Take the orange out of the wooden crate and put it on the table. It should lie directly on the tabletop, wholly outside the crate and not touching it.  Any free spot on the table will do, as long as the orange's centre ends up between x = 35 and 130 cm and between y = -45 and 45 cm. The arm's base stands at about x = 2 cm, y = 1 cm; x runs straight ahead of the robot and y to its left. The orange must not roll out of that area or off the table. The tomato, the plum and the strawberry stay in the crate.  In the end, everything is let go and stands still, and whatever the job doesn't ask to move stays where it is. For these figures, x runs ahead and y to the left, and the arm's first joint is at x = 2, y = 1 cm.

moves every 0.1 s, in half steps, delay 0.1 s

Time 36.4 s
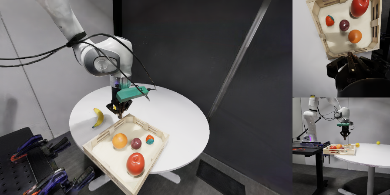C528 R473593361499600499427498432000e409448306

hold
hold
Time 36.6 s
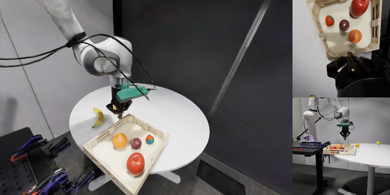C528 R473594361499600499427498432000e409448306

hold
hold
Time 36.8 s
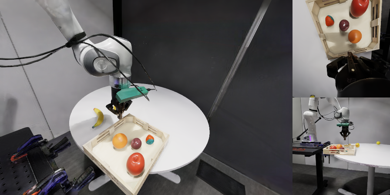C528 R473593361499600499427498432000e409448306

hold
R503502486502496499540
R508504471502494499540
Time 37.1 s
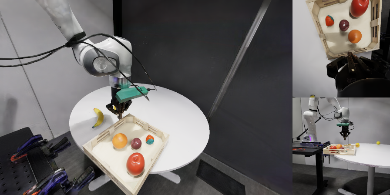C528 R473593361499600499427499432001e409448306

R512508453502488499540
R516510440500484500540
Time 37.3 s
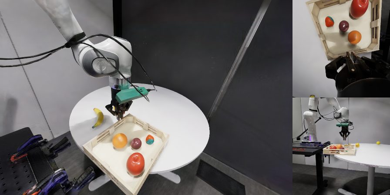C528 R474594359499600499428499431015e409448305

R515516434500482500540
R515518434502482499540
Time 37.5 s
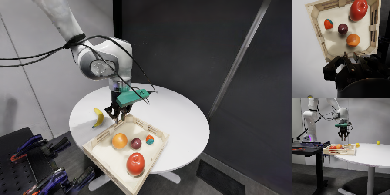C528 R475595353500600499430499428035e410448304

R515528439502482499540
R515534443503482501540
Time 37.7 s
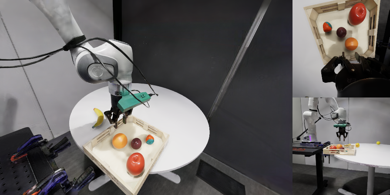C528 R476596349500600499433499426047e410448303

R510538460503484501533
R508540476503486501525
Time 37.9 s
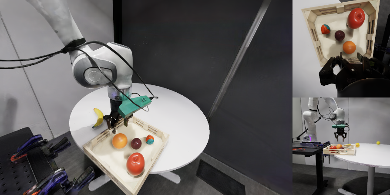C528 R477599343500600500436500423067e411448302

R505540492503490501517
R504538499501492502509
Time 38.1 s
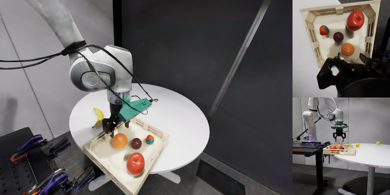C528 R478600342500600500438500421083e412448302

R503542503
R506548504
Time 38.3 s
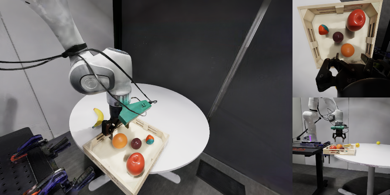C528 R477602341500600500439500421084e413449303

R507558506
R508562505
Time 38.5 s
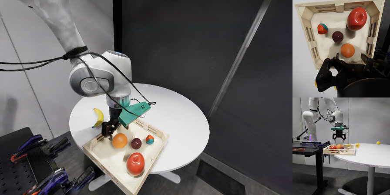C528 R477604341500600500440500420084e415450304

R510562505
R513548506
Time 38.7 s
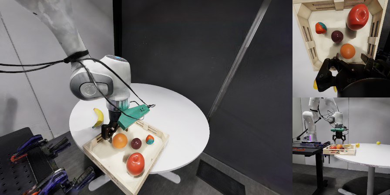C528 R476607341500600500440500420084e416451306

R516544507
R516538507
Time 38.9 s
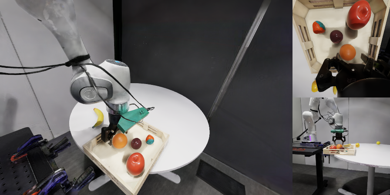C528 R476610341500600500440500420084e418453307

R514536508
R514536508
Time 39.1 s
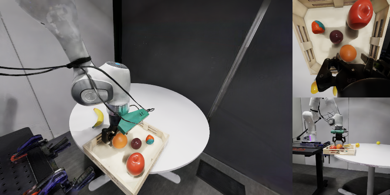C528 R476612341500600500440500420084e419454308

R512534508
R512534508
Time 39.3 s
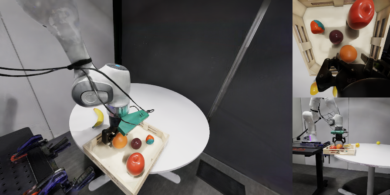C528 R476613341500600500440500420084e420455309

R514534508
R513530506
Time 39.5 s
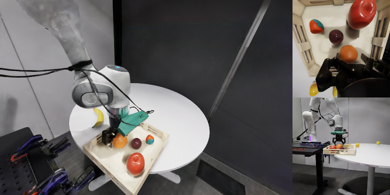C528 R476614341500600500440500420084e421455309

R513526506
R513522506
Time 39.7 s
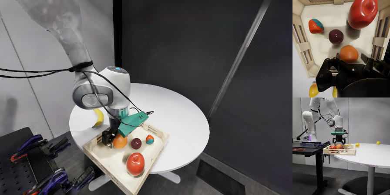C528 R477615341500600500440500420084e422456310

R511518506
R511518506
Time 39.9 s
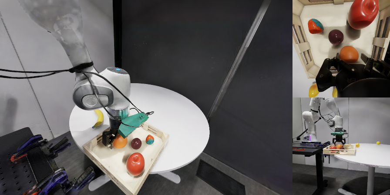C528 R477616341500600500440500420084e422457310

R510516505
R508512503
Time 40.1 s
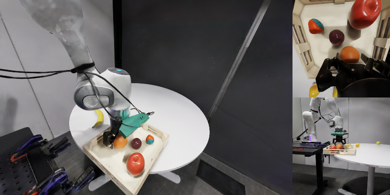C528 R478617342500600500440500420084e423458311

R503508503500500500460
R501502502500500500460
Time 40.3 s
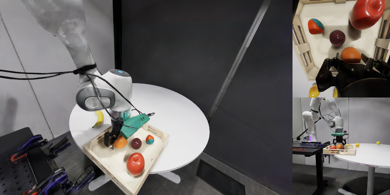C528 R478618342500600500440500420082e424458311

R498498501500500500460
R498496501500500500460
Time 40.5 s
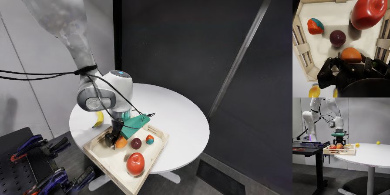C528 R478619342500600500440500420070e424459312

R497496499500500500460
R497496497500500500460
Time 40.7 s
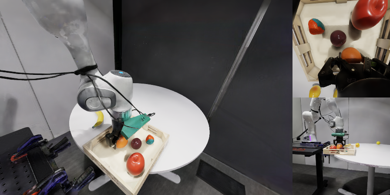C528 R479618342500600500440500420067e424459312

R497496497500500500460
R497496497500500500460
